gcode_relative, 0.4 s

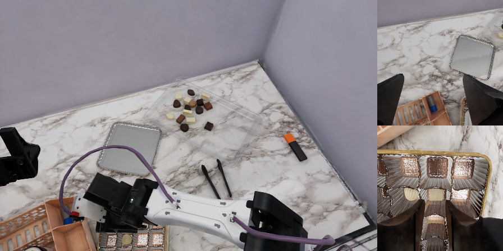R 298 114 63, 12 48 -87, 96 -29 -3, 29. L 434 251 336, 89 -18 -42, -19 -98 1, 87. Camera 122 -9 765, 50 -18 -85, -33 -94 0

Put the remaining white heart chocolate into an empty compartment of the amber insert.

T1 G91 G1 X8.1 Y-4.3 Z52.9 A4.9 B-3.0 C-1.2 S28.5
